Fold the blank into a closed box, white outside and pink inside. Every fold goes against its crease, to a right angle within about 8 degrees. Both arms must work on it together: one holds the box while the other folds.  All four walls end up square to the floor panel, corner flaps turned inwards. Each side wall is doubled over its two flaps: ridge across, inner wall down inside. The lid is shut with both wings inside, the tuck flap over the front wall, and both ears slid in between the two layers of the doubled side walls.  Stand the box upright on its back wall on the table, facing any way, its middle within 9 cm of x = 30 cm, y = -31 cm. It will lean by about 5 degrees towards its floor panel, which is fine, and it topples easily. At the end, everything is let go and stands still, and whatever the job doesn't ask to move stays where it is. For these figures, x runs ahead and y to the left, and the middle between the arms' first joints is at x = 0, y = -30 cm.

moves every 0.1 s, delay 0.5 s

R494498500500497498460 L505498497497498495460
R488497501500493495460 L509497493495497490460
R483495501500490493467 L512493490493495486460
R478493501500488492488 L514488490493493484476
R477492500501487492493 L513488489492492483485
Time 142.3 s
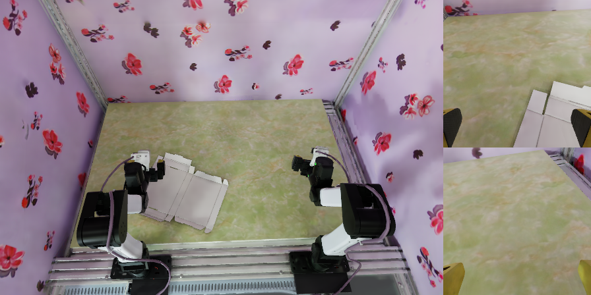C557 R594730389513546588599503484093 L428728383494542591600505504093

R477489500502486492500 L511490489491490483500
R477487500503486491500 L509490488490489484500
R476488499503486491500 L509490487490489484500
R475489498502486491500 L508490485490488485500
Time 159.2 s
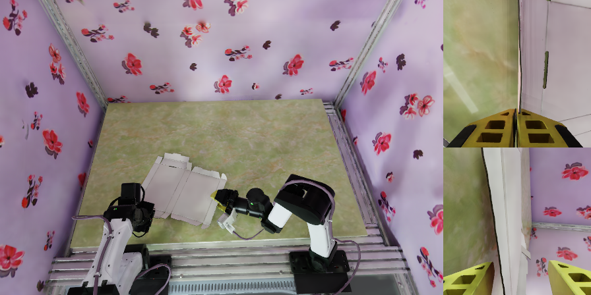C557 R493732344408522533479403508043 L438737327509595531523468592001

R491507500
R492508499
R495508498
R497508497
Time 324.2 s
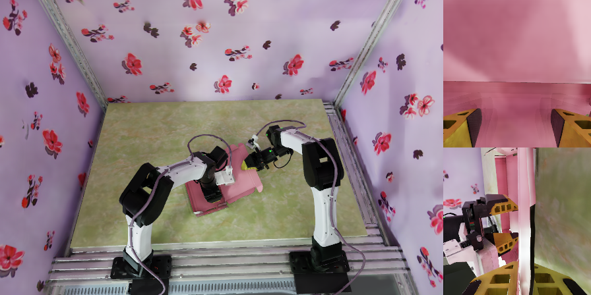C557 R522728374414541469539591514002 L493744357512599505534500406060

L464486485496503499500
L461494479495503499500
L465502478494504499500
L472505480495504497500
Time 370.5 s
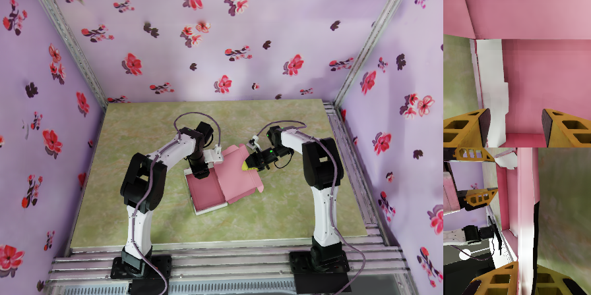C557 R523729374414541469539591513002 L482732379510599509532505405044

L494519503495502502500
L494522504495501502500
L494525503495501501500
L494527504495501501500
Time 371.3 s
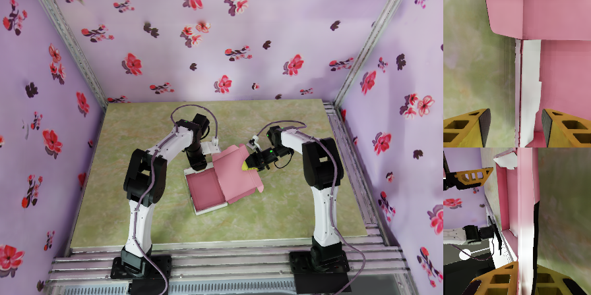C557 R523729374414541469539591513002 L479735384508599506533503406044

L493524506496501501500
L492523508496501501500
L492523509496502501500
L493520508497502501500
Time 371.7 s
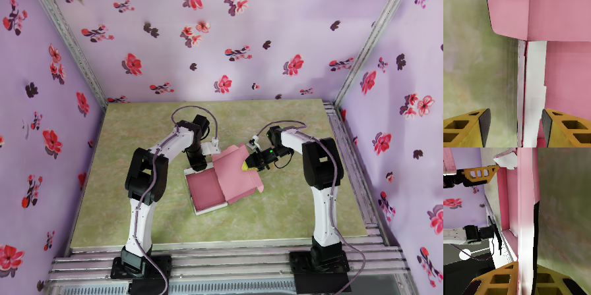C557 R523729374414541469539591513002 L479738385508599506533503406044

L495516508
L497514507
L496514506
L496514506
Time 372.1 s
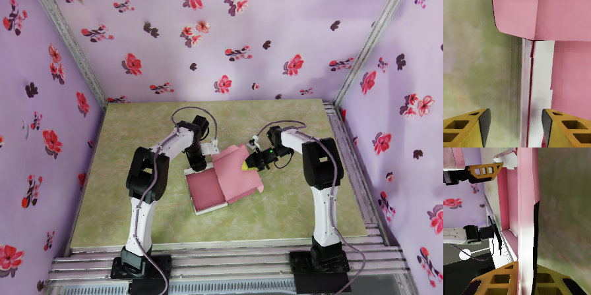C557 R523729374414541469539591513002 L478740385508600505533502406044

L496514506
L497512505
L498508503
L500502501
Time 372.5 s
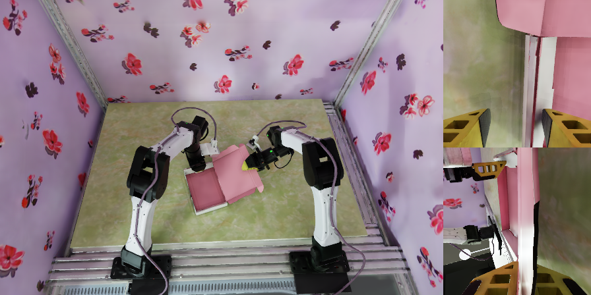C557 R523729374414541469539591513002 L478741386508600505533502406044

hold
hold
hold
hold
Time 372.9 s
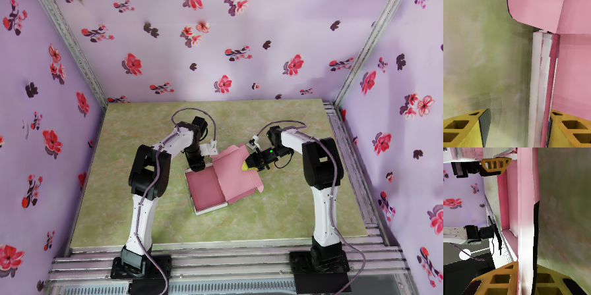C557 R523729374414541469539591513002 L477745387507600503532501405044

hold
L500499498499499500492
L501499496499499500492
L501499494499500500487
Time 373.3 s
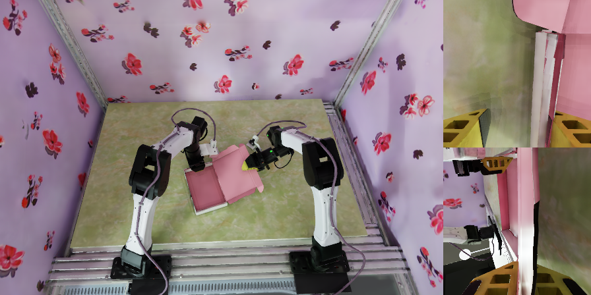C557 R523729374414541469539591513002 L477744388507600503531501405044

L502499493500499500491
L502500493501499500487
L501500492501499501491
L499499493502499502488
L499496494502499502492
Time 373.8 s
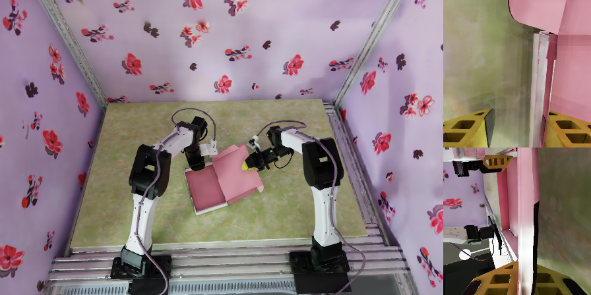C557 R523729374414541469539591513002 L477744387508600502531499405033

L499495495503499502491
L498494496503499502495
L498494497504498502500
L497494498504498502500
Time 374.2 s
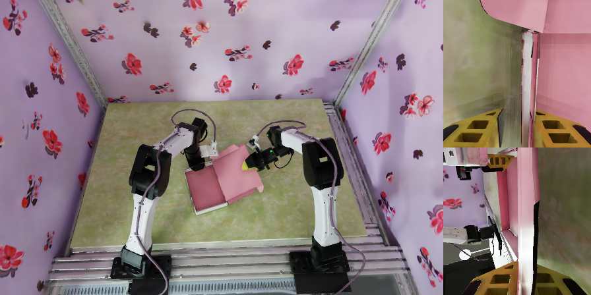C557 R523729374414541469539591513002 L478746385509600500531497405017

L497494498504498502500
L497494498503498502500
L497494498503498502500
L497494498503498502500
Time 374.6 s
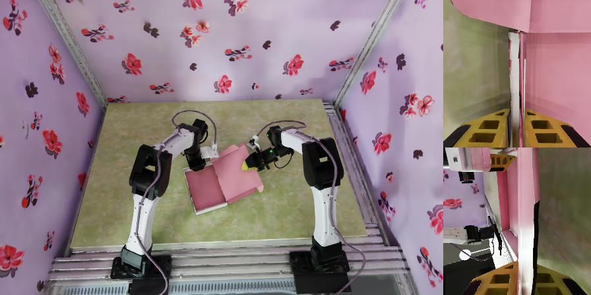C557 R523729374414541469539591513002 L478746384509600499531496405008

L498494499503499502500
L499494499
L500494500
L500495499
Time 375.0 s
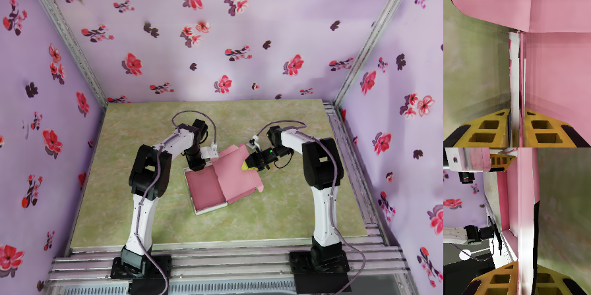C557 R523729374414541469539591513002 L478746384509600500531497405008

L500497499
hold
hold
hold
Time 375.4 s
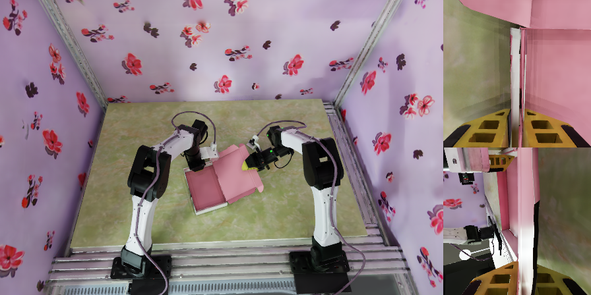C557 R523729374414541469539591513002 L478745384508600502532499405008

hold
L500500499500500500518
L500500500500500500518
L500500500500500500510
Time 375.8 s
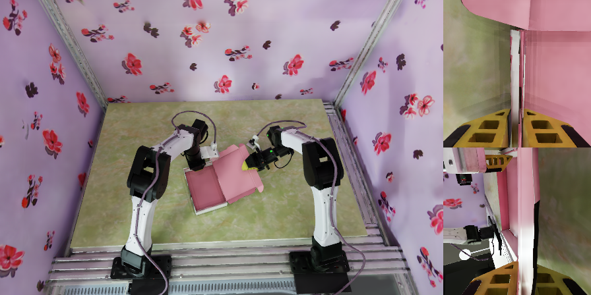C557 R523729374414541469539591513002 L478744384508600503532500405008

hold
L500493499499500500511
L500484499499500500511
L500475499499500500506
L500466501
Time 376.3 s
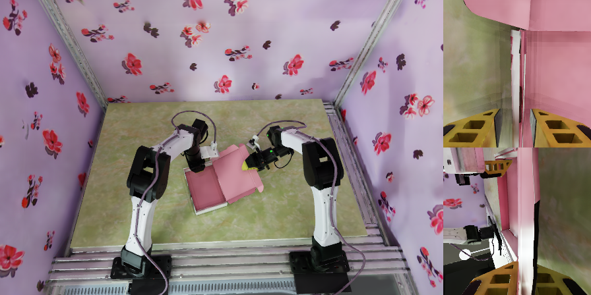C557 R523729374414541469539591513002 L478744384508600503532500405025

L508465506499500495510
L514469507497500491510
L519474507494500488506
L522481504490500485500
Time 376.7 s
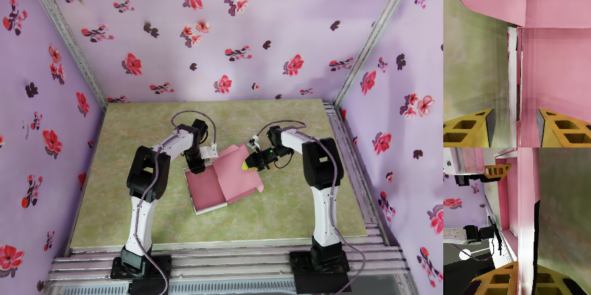C557 R523729374414541469539591513002 L477743383507600502532499405036

L526493503487502483500
L527508501485504483500
L524518499483505484500
L515519497486504488500
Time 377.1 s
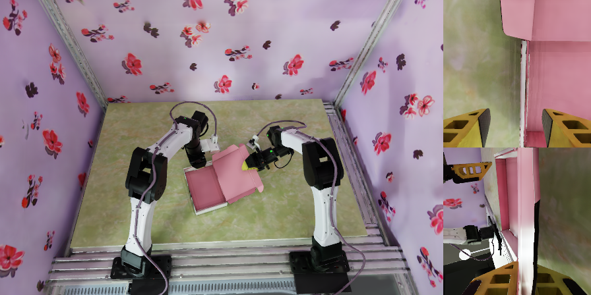C557 R523729374414541469539591513002 L480731387513599506532501405045

L513514499488504489500
L512510500490504489500
L513510504491504489500
L511513502491503490500
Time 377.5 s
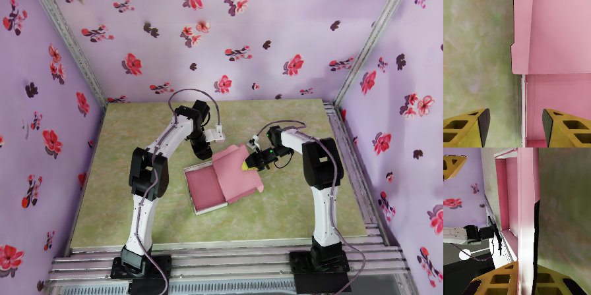C557 R523729374414541469539591513002 L489725390527596501529493405045

L510515501491503491500
L509515501491503491500
L510514502491503491500
L508514502492503492500
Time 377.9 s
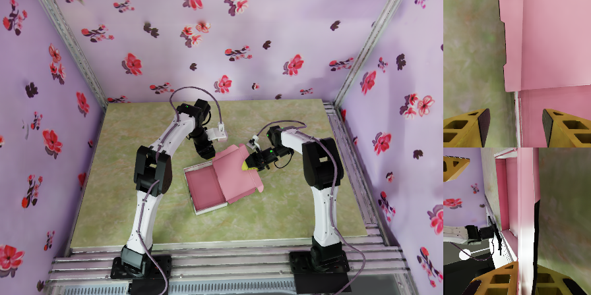C557 R523729374414541469538591513002 L493725391535594496526486404045

L504514500492502494500
L501514498493502495500
L500514499493501496500
L500515500494501496500
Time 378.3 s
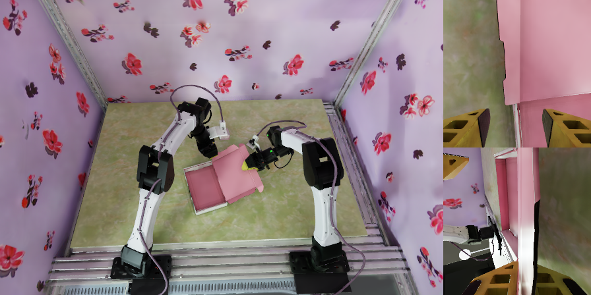C557 R523729374414541469538591513002 L496725392540591493523482404045

L500515500494501496500
L499514500495501497500
L500510499496501498500
L501503499
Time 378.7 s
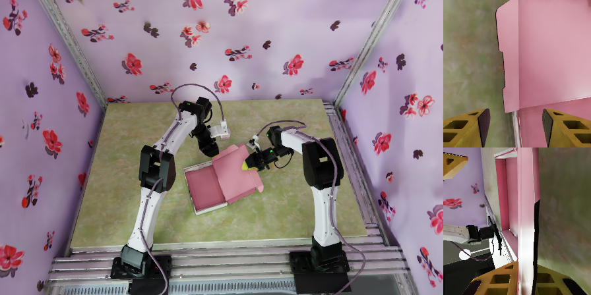C557 R523729374414541469538591513002 L497725392542590491521481404045

L502498499
L501497500
hold
hold
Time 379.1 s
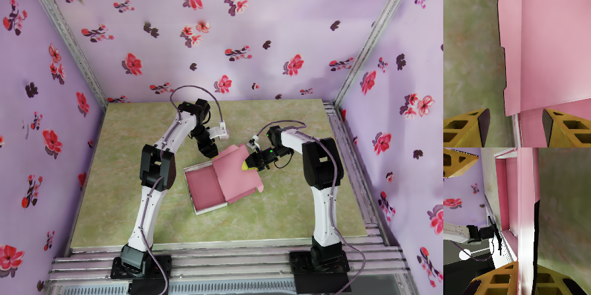C557 R523729374414541469538591513002 L496729392545588486520475405045

hold
hold
hold
L504509500498500500500
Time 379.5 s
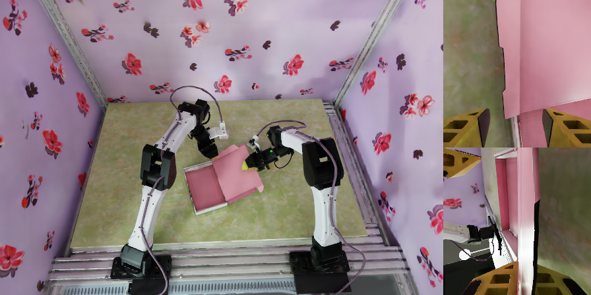C557 R523729374414541469538591513002 L497728392546588486519475405045

L506515501497501500500
L506515501497501500500
L507515498496501500500
L507512495496502499500
L508506493
L507503490
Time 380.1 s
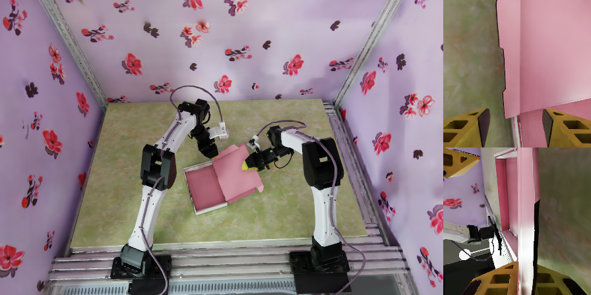C557 R523729374414541469538591513002 L497729393546588486519474405045

L507501487
L507500486502500500500
L509492489508498500500
L510481494514497500500
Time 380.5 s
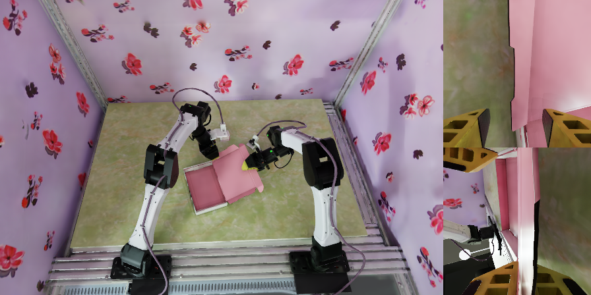C557 R523729374414541469538591513002 L498734393546587483519471406045

L510478500515497500500
L509481508517496501484
L505485511519493503484
L502487511519492504491
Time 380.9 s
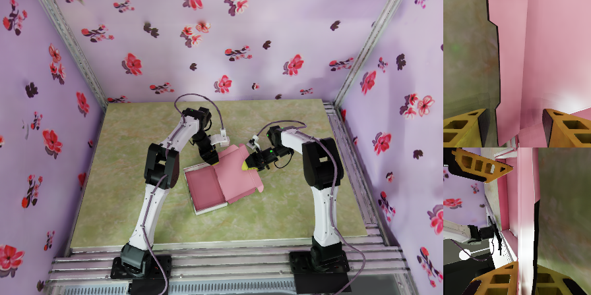C557 R523729374414541469539591513002 L497739388545587477519466408045

L502485512521491504500
L504483512518493503500
L504483512514495502500
L504484511511496501500
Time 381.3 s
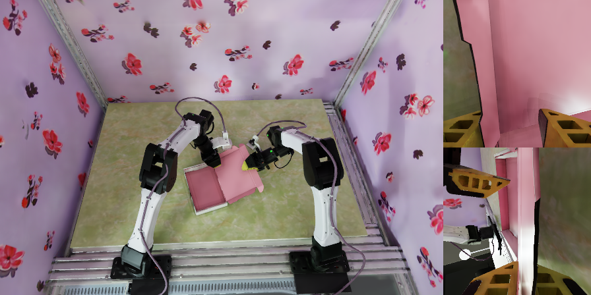C557 R523729374414541469539591513002 L499737385544588485521473406030

L502485509509497500500
L502485508508497500500
L502485508508497500500
L502485507507498500500
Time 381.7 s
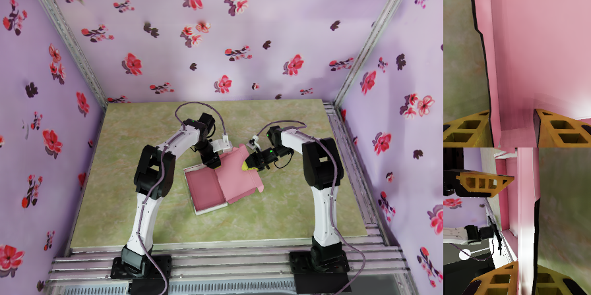C557 R523729374414541469539591513002 L499737385541591496526484405030

L502489504505499500500
L501495502
hold
L499504499
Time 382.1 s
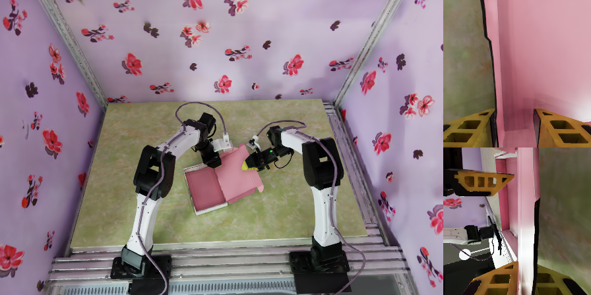C557 R523729374414541469539591513002 L499737387540591499528487405030

L499503498
L499503498
L500503498
L500502499
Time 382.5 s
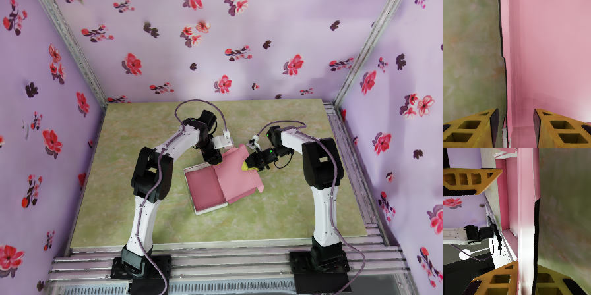C557 R523729374414541469539591513002 L500733388541591505529492405030

hold
hold
L500502501504498501488
L499502504508496502488
L499501505512494503484
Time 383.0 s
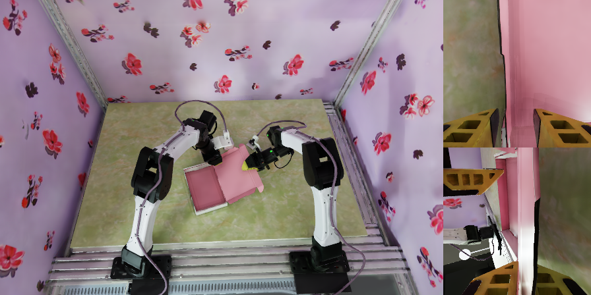C557 R523729374414541469539591513002 L500733388540591504529492405030

L502493509515494503490
L503489509513495501492
L504490507509497501500
L504491506507498499500
L504492504506498499500
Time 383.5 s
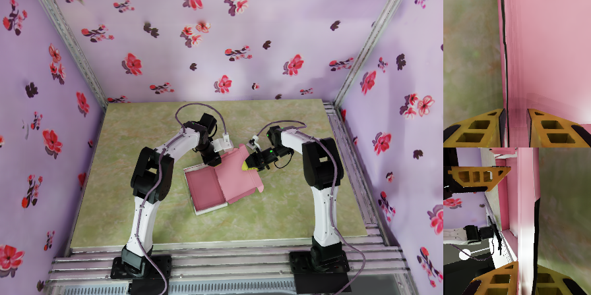C557 R523729374414541469539591513002 L499737387537592508531496405014

L504492504505499499500
L504491504504499499500
L503491504504499499500
L503491503503499499500
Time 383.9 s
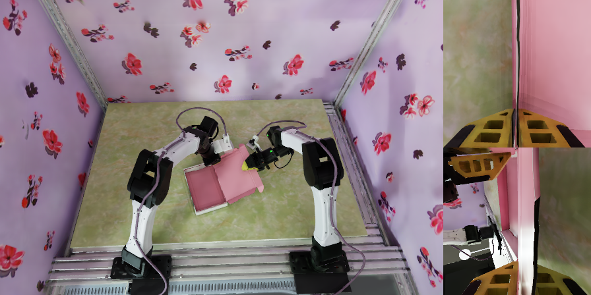C557 R523729374414541469539591513002 L498736389534593517535505406003

L503492503503500499500
L502494503
L501496503
L500498502
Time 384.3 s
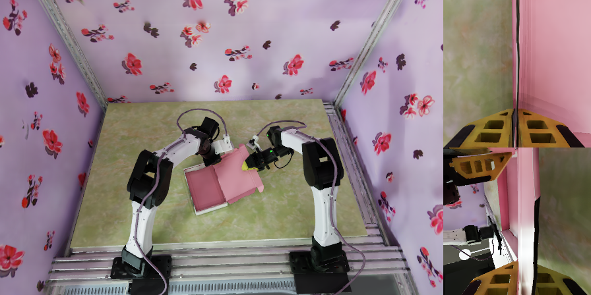C557 R523729374414541469539591513002 L499736389533592519536507407002

hold
hold
hold
hold
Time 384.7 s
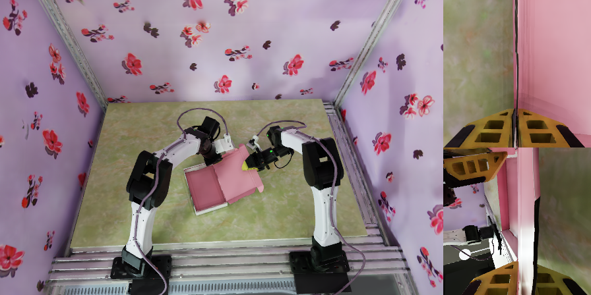C557 R523729374414541469539591513002 L500734389534592521536508407002

hold
L500499501500500499518
L500499501500500499518
L500499501499501499510
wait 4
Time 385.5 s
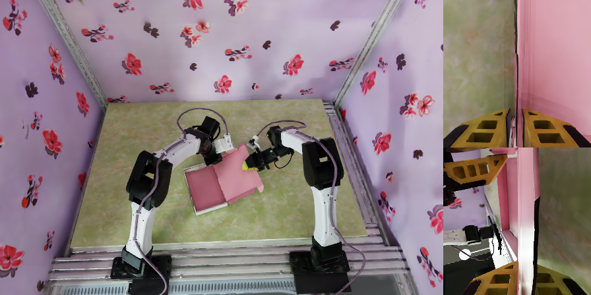C557 R523729374414541469539591513002 L499734389534592522536509407019

hold
L501502498
L500503497
L499504497
L499504498
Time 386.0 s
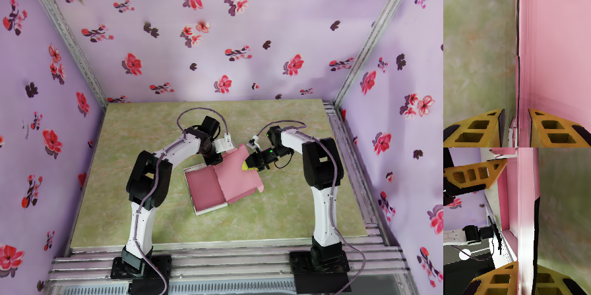C557 R523729374414541469539591513002 L500733390534591522536509407020

L499504499
L499504499
L499503500
L499503500
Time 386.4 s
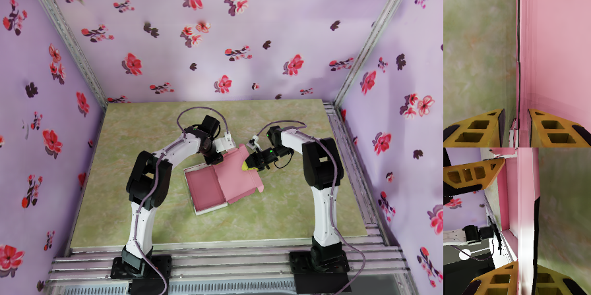C557 R523729374414541469539591513002 L500733389535591522535508407020

L499503500
L499503500
L499503500
L499503500
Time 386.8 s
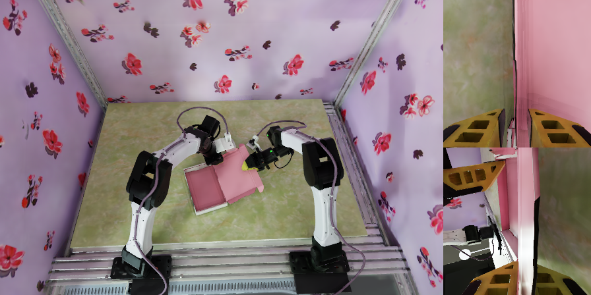C557 R523729374414541469539591513002 L500733389535591521535508407020

L499503500
L499503500
L499503500
L499503500
L499503500
L499502500
L499503500
L499503500
L499503500
L497495499499500500500
L494487498498500500500
L491479496497501499500
L491472496497502499500
L496471481496503498520
L502472466496503497520
L507473457495504497511
L510474450499502498507
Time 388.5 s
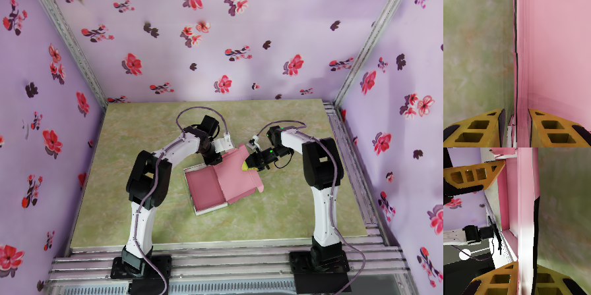C557 R523729374414541469539591513002 L498733389535592519535506407020

L516478447503500498507
L514484456504499499500
L514485465508496499500
L513485472511494499500
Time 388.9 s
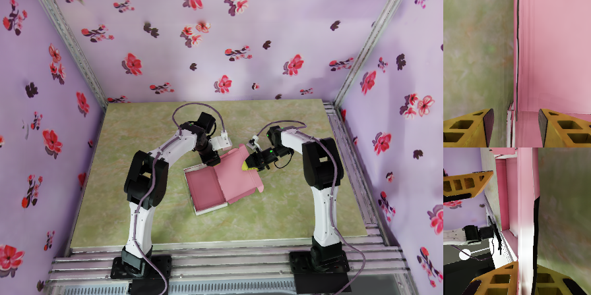C557 R523729374414541469539591513002 L496729385535593514534501406039

L508486477511493500500
L512484475511493500500
L513483474513492499500
L509486478511493499500
